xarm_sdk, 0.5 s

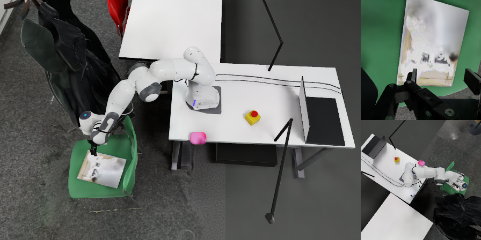R 632 355 -98, 3 26 -97, -4 97 26, 76. Camera 47 970 1611, 3 -45 -89, -100 -6 0
arm.set_servo_cartesian([632.5, 355.2, -97.8, 165.2, 2.4, -178.2])
arm.set_gripper_position(738)

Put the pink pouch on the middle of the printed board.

arm.set_servo_cartesian([604.3, 361.7, 61.8, 172.5, 0.3, -161.7])
arm.set_gripper_position(810)
